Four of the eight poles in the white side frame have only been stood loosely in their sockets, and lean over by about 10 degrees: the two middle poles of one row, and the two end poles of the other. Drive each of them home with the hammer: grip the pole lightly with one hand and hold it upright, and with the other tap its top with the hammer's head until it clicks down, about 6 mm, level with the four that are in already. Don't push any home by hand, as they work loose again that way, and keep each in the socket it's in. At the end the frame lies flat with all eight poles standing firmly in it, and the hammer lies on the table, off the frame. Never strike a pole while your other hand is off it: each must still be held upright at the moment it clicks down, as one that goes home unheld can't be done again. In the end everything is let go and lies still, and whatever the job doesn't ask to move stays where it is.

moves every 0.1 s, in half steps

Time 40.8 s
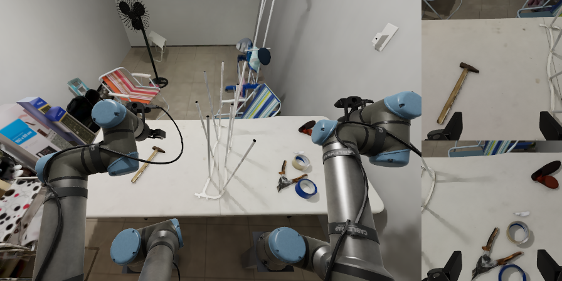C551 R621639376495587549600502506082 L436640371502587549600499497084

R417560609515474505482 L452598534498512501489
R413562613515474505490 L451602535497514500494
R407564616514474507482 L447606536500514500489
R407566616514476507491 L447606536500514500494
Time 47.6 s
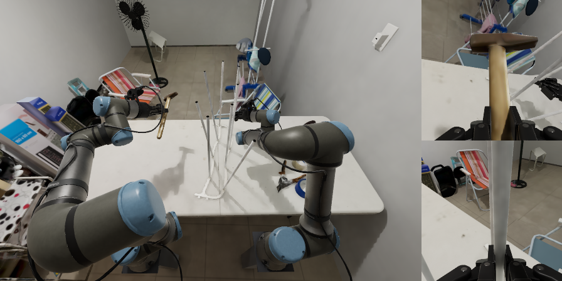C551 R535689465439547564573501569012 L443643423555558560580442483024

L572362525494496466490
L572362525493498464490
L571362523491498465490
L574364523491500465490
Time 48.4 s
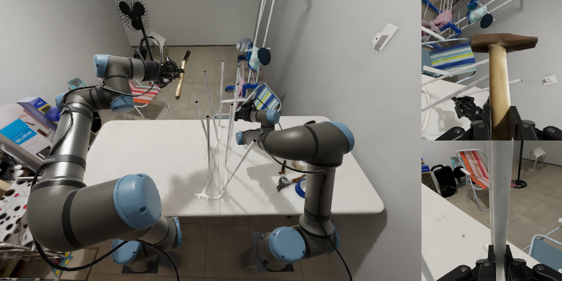C551 R535689465439547564573501569012 L472595432576536554547412492024

L622408521489508470490
L632420520486508469490
L642444517488510471490
L648456517488510471490
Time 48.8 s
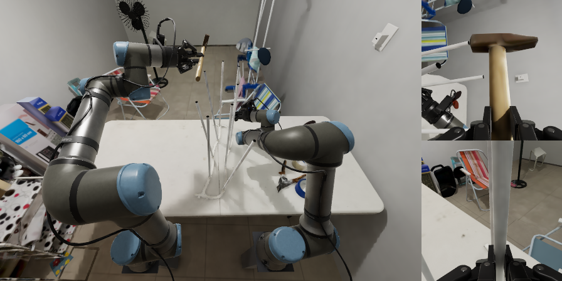C551 R535689465439547564573501569012 L496582436584525547530405497024

L652470516489510472490
L652474513486510472490
L645482511485510473490
L638484509485510473490
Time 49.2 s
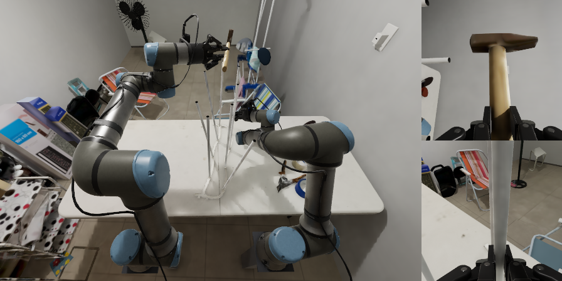C551 R535689465439547564573501569012 L523577438591513540513401504024

L602488507490508479490
L571492505494506487490
L531498502498502494490
L516498500
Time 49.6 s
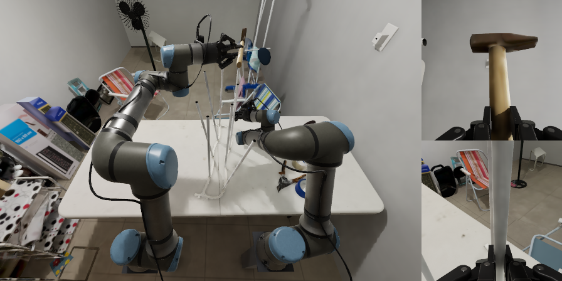C551 R535689465439547564573501569012 L535576439593507537505400508024

hold
hold
hold
R500502500 L499584496
R500504500 L496670493
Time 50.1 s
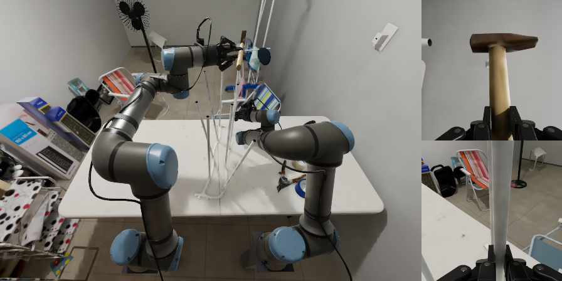C551 R535689465439547564573500569012 L535584439593507537505400508024

R500512500 L496658490
R500518500 L496574493
R499516498 L499514498498500501475
R499510498 L499508498498500501475
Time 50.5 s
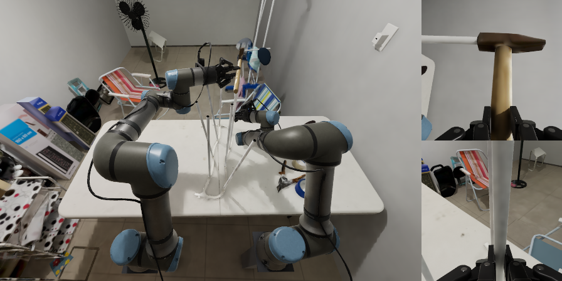C551 R535691465439547564573500569012 L534599437593507537505400507025

R499506498 L498456504498500501475
L501408507
L501384507
L500402503
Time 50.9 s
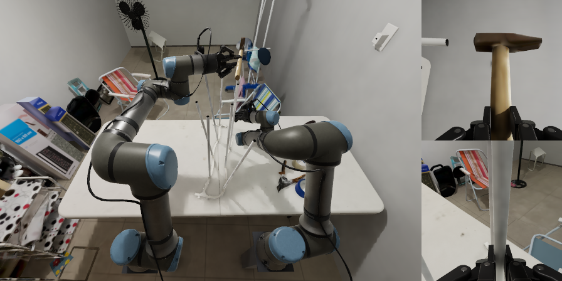C551 R536691465439547564573500569012 L534585439593508537505400508024

L499446498
L500476497
hold
hold
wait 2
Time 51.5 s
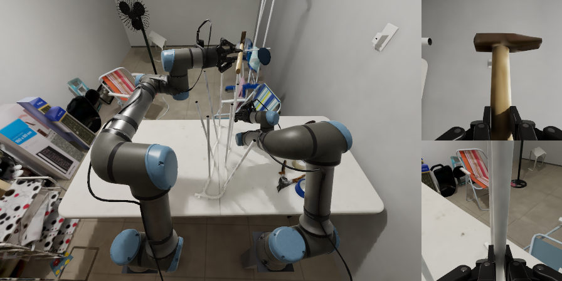C551 R535692465439547564573500569012 L534580438593508537505400508024

R502500499500500500524 L499498498
R502500499500500500524
R511498488499498498522 L492496491
R521494479499496498509 L486492481
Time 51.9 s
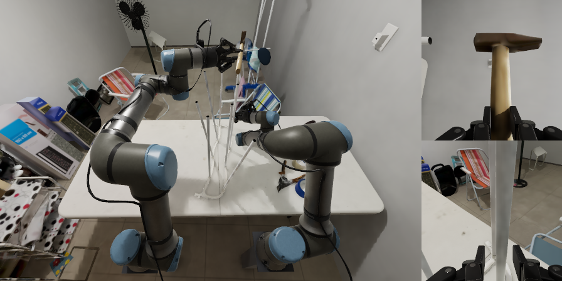C551 R536692463439548563572501569036 L534579437593508537505400508024

R542488448497492497500 L470484457498498501490
R553482427497490497500 L462480438497496503490
R554476392499486496500 L464480410495490504490
R550472374499482496500 L473482393497486505490
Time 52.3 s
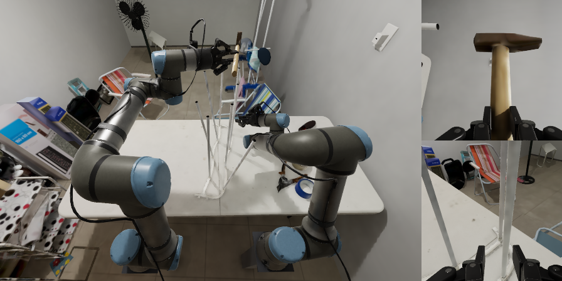C551 R544689449436550558567500574036 L528576425591510540507401510024

R535470358499480496500 L487488376498480504490
R527468357499478496500 L498490369500476503490
R511470355499478496500 L508496366498474501490
R504468353499478496500 L508496366500474500490
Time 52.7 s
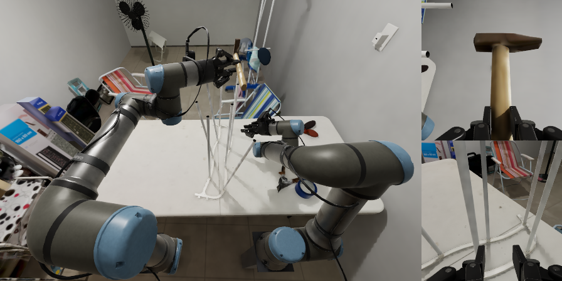C551 R548684422430553548556500583036 L528575401584512553507401512024

R496470352500478497500 L509500365500474500490
R492470353502478499500 L509502365502474499490
R489472353503478500500 L508504363502474499490
R487470352501478502500 L505504363503476497490
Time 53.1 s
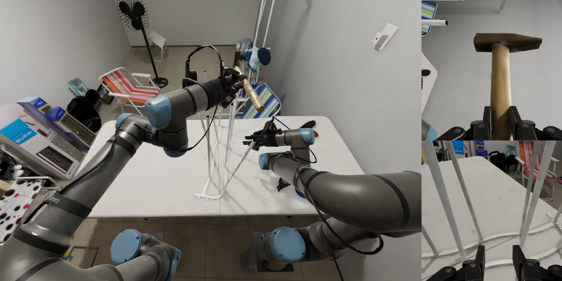C551 R546679395424553538543499590036 L529575376574511567504401512024

R485472352501476502500 L502506363503478497490
R483472353503476503500 L502506363503480497490
R479472354505476503500 L501508364502480499490
R474472355507474505500 L499506362502482499490
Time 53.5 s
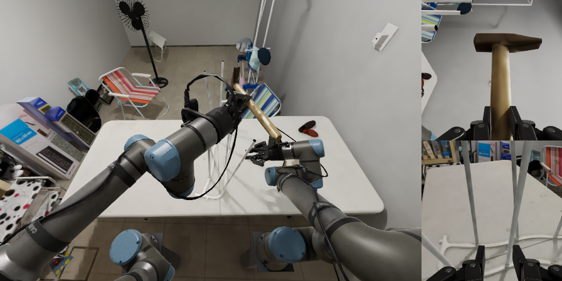C551 R543674368418551526529498596036 L529576351564509576502401511024

R465472366508470506500 L497508372502484499490
R459474380509470508500 L495508385503488497490
R462478414507476508500 L496506419502492499490
R471486443505482506500 L498504446
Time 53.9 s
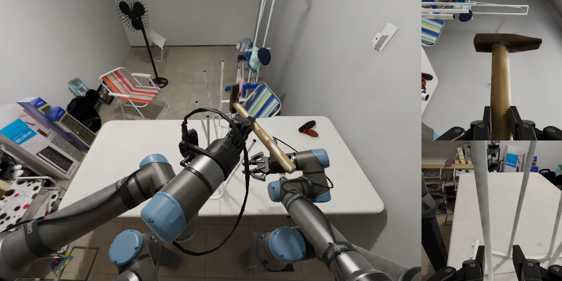C551 R536670348412546514513494599036 L529577332559508580500400510024

R487494476503490503500 L500502479
R494498490 L501500492
hold
hold
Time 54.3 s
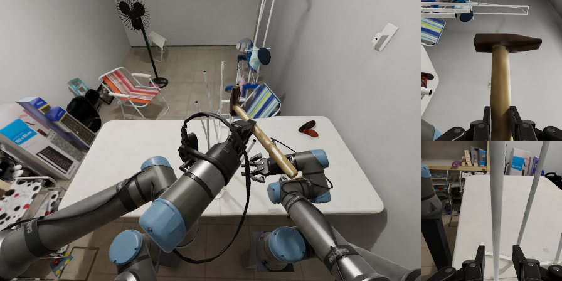C551 R535669346412545512510493599036 L529578330559508580500400510024

hold
hold
R490500501
R477500501
R464502502
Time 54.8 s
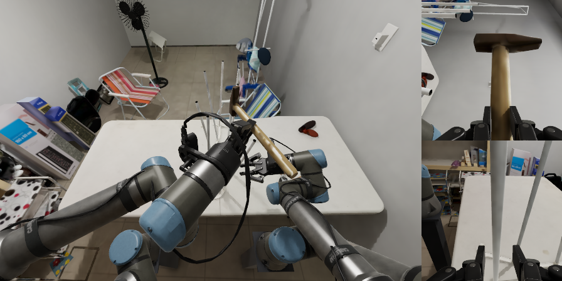C551 R532669347412545512510493599036 L529578330559508581500400510024

R460502500
R466502501
R472502501
R482502500500502500488
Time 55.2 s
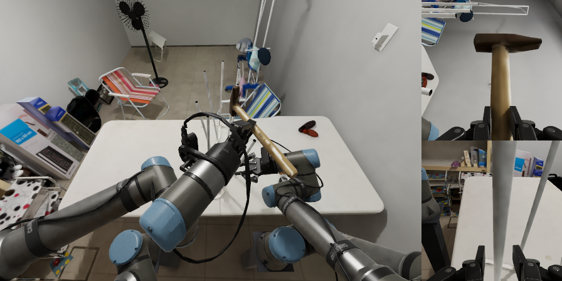C551 R527669347412545512510493599035 L529578330559508581500400510024

R486502499500502500488
R494502500500500500476
R496500501500500500487
R493500504497500497488
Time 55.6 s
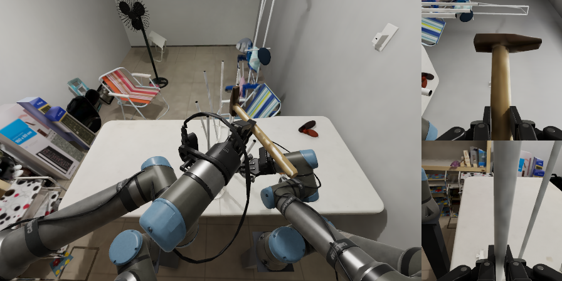C551 R525669347412545512510493599012 L529578330559508581500400510024

R488496508496500495500
R475496514494500490500
R466494519492500485500
R459494523490500482500
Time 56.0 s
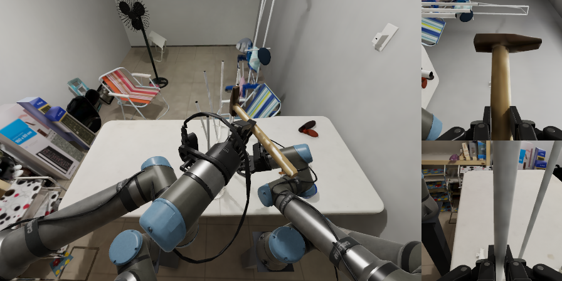C551 R521669349415552511510496599012 L529578330559508581500400510024

R460496524490500482500
R469498516492500488500
R478500511495500491500
R491498505
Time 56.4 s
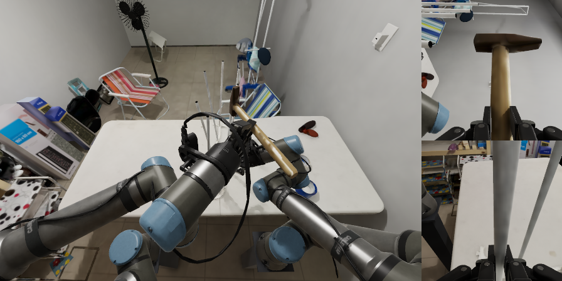C551 R516668352419558508510500600012 L529578330559508581500400510024

R495498504
hold
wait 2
R500502500 L499578496
R500506500 L499658493
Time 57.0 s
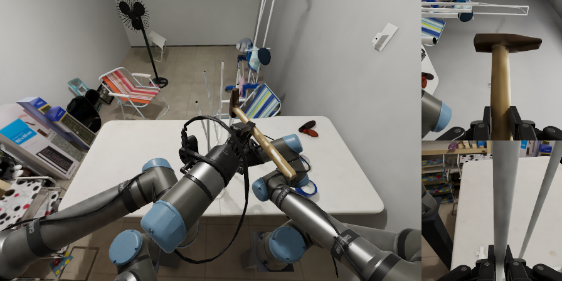C551 R515668352420559508510500600012 L528585330559507581500400510024

R500512500 L501650492
R500518500 L502572493
R500512500 L502512496501498502475
R502508499 L502510499501498502475
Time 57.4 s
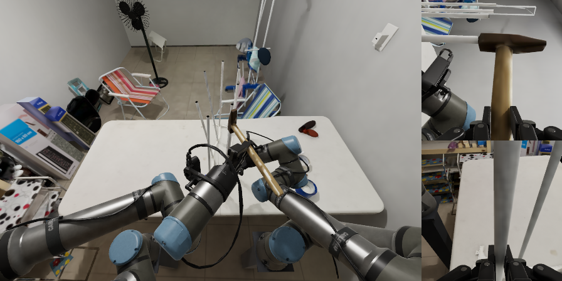C551 R515670352420559508510500600012 L529599329558507581500400509025

L498460501500500500475
L498414504
L497390503
L498406501
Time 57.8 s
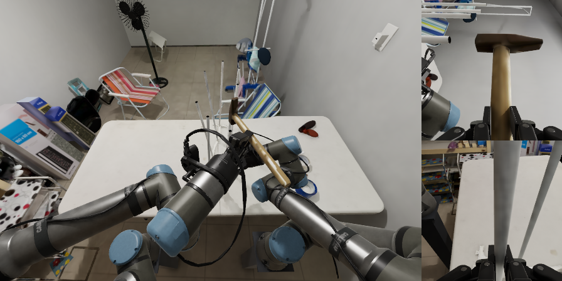C551 R515671352420559508510500600012 L529586329559508581500400510024

L500448500
L500476500
hold
hold
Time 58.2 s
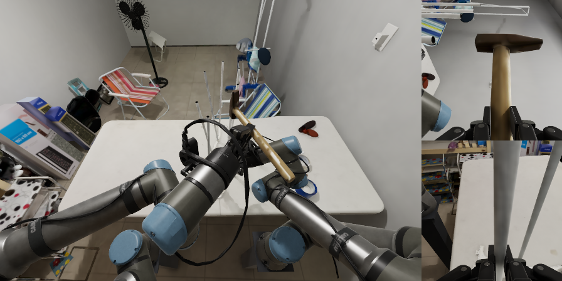C551 R515671352420559508510500600012 L529581329559508581500400510024

R500500500500500500524
R500502500500500500524
R513504499498506494522 L497498503
R524508500496512490509 L495496507
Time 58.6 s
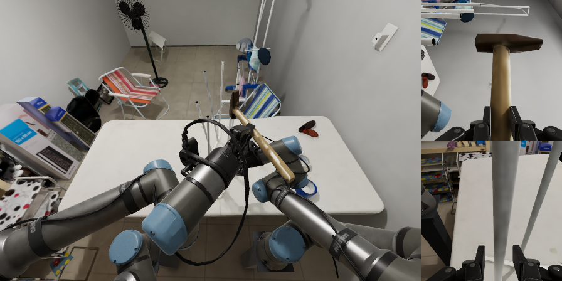C551 R517671352421560509512501599036 L528581330559508581500400510024

R547518493492524475500 L492492518500504500490
R559526486490534467500 L490488525
R563534469486540457500 L485484534498508501490
R555536460483542454500 L485486537498508501490
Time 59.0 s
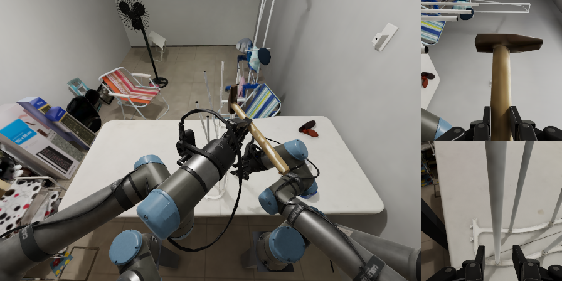C551 R527676349439577519533503594036 L527579334561508579500401510024

R539536450479544455500 L482482540498508501490
R528532449480546459500 L482484537500506500490
R506526449482548468500 L483484536498506501490
R493522450485550473500 L484486533500506500490
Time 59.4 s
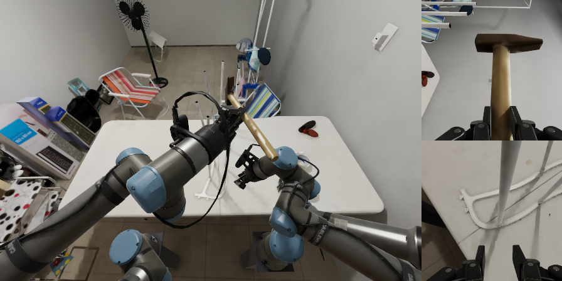C551 R531683340467592522560502580036 L523576341565509576501401511024

R475516453488556484500 L485488532498506501490
R466514458491558489500 L485488532500506500490
R453510467497562497500 L485490532498508501490
R446510475501564502500 L484488533498508501490
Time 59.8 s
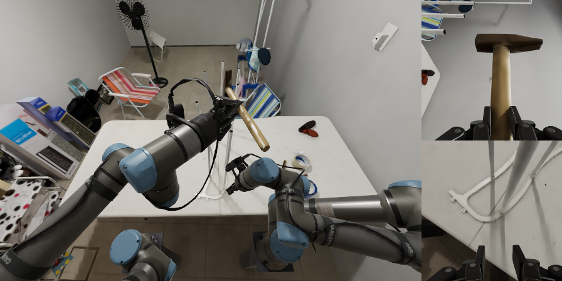C551 R525686332482595527585501552036 L521574347568510573502401512024

R437510491510564505500 L484490533498506501490
R433508505517564507500 L485490534498506501490
R427508526524562506500 L484492533498506501490
R425506539527562506500 L482492537498508501490
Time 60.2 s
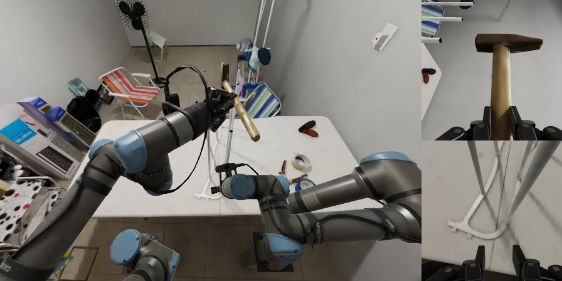C551 R513688334493590543599501514036 L518573353571512570504401513024

R420508557528562502500 L481494536498508501490
R418508567527562500500 L482494537498508501490
R415508579524560495500 L482498537498508501490
R416508586522558494500 L480498538498510501490
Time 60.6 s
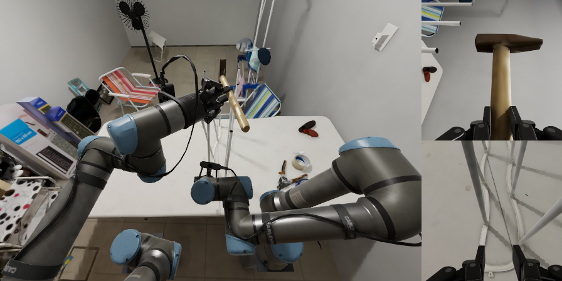C551 R498689347513582556597501476036 L515572360574513566505401513024

R414508599522558492500 L477502541498510501490
R415510609522558492500 L477502544497512500490
R423514625525556486500 L472506551499514498490
R436518633527554482500 L471508555499516498490
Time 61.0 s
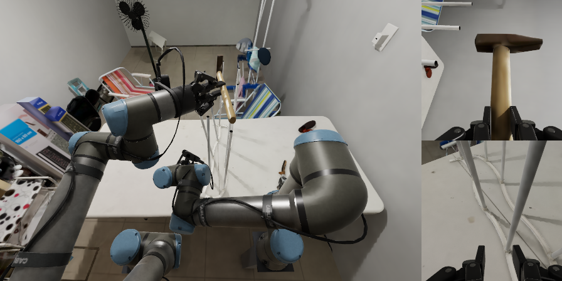C551 R484691367539571558582501443036 L510573368579513559506401514024

R476530640534546473500 L466512559500518497490
R506536641538542467500 L466514561500520497490
R548542628538530461500 L463514561502520496490
R562540613534524460500 L465514557502520496490
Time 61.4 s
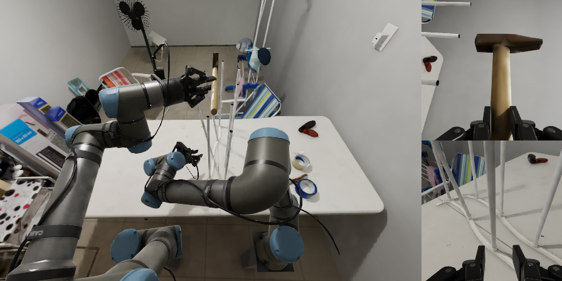C551 R486698392566546559566501425036 L504576379586512549506401513024

R561532576525512468500 L473510542502514496490
R542522551516508478500 L481508530500510497490
R518508521506502492500 L492502512
R506504510 L497500505
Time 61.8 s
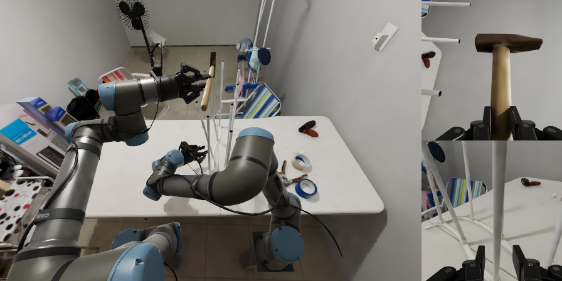C551 R494702400574532559562500422036 L501577384589510544505401512024

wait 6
R508500506
R517500514
R530500522
R534498524
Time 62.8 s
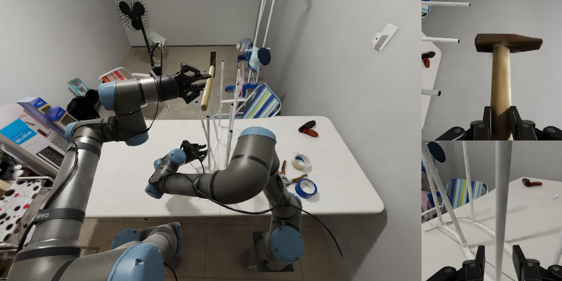C551 R496702403574532559562500422036 L501577384589510544505401512024

R531498521
R524498516
R518498511500500500488
R512498508500500500488
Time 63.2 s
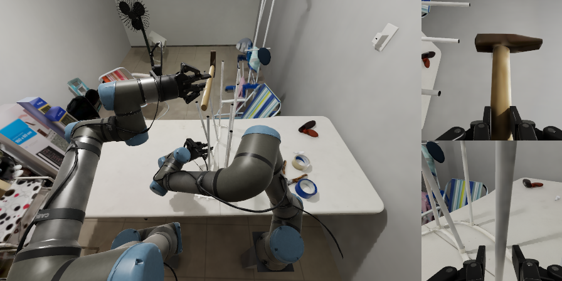C551 R500702406574532559562500422029 L501577384589510544505401512024

R507500505500500500476
R504500502501500502487
R507498502500500503488
R510498505497500505500
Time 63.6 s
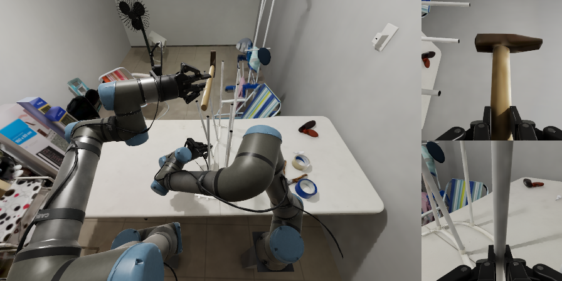C551 R501701407574533559563501422012 L501577384589510544505401512024

R514498509492502509500
R519498513488502513500
R520498514486500515500
R520498514486500515500
